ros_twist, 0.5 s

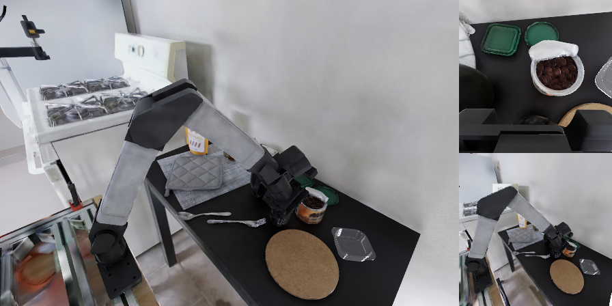R 432 -171 29, 56 -5 -83, -9 -100 0, 41. Camera 22 -408 539, 54 64 -55, 77 -64 1

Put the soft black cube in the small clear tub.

twist: {linear: {x: 0.002, y: -0.001, z: 0.023}, angular: {x: -0.02, y: -0.04, z: 0.00}}
gripper: {position: 0.000}
